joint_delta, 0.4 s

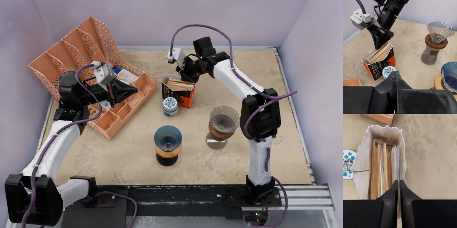R joints 23 120 103 -36 -26 -44, 464 -49 140, 32 62 -72, 94 -30 16, 3. L joints -5 65 46 16 63 2, 299 127 296, 37 -93 -5, -93 -37 2, 0. Camera -165 6 966, 48 0 -88, 0 -100 0

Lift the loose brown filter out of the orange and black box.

R500500495501500500499
